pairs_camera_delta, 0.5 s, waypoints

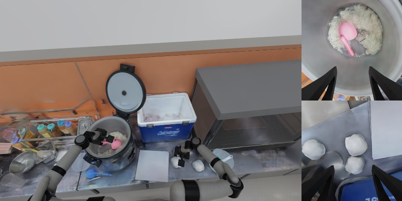R 232 436 1079, 0 72 69, -97 -18 19, 63. L -337 276 992, 8 48 87, -24 86 -45, 53. Camera 1305, -2 -68 -73

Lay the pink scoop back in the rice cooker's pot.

done
